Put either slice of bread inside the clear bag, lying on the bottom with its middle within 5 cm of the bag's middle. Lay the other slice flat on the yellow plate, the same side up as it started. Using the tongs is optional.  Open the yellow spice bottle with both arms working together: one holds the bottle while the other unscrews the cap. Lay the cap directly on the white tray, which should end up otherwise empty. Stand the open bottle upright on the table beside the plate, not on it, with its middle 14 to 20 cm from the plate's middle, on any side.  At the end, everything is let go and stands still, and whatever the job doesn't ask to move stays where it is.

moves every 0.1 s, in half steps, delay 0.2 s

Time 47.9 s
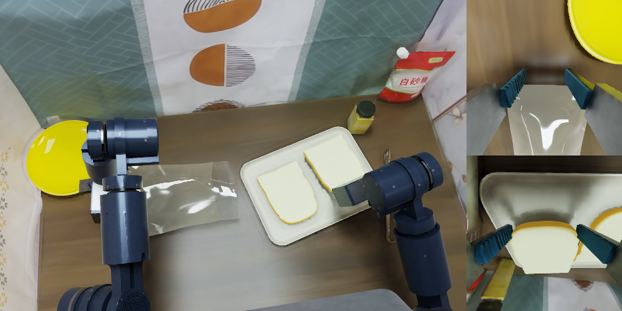C568 R565735326490597524408500461085e580696249 L424729319481598498492501600051e450672256

R438492497500450500490e525500536 Le477518503
R434496497500448498490
R428498496500448500490 L502516500
R424502495500448500490 L502534500
R422504497500448500490 L502540498
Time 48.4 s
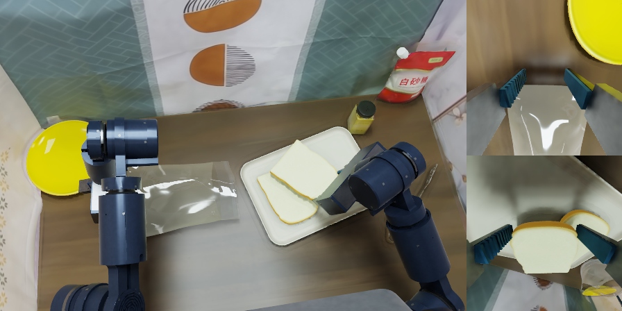C568 R549733325481597517435500424085e583695258 L424730319481598498492501600051e448674256

R422504497500448502490e500484544 L504540499e479524491
R430502496500454502490e500484544 L504536499e479522493
R436504497502456500490 L504534499
R448502499502464500490 L508522497
R462500499500474500490 L510512497
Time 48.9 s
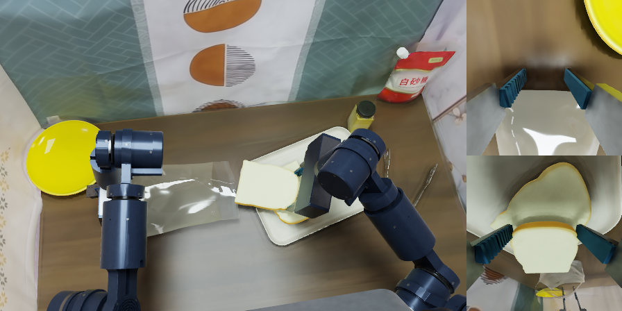C568 R529734323475597505478500403084e582691267 L425739319481598498492500600051e446677254

R480500499500488500490 L506506499
R494498501e507496511
Re509498509
hold
hold
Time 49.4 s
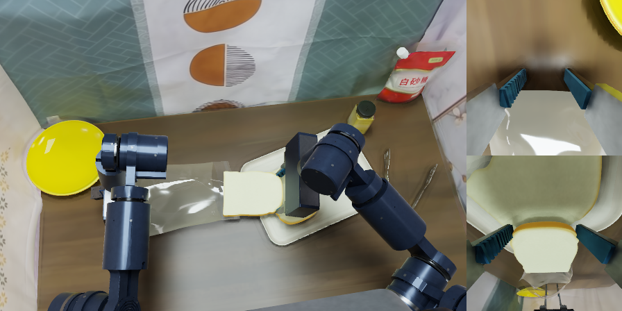C568 R522735323474597501493500400084e580688272 L426742319481598498492501600051e446678254

hold
hold
hold
hold
hold
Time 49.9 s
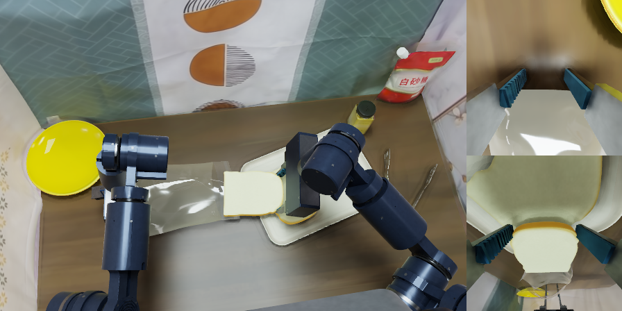C568 R522735323474597501493500400083e580688273 L427742319481598498492500600051e446678254

R473504504500498500490
R445506506500494500490
R430504508500492500490
R430506508500494500490
R433506505500494500490e476468529
R437504503e477466531
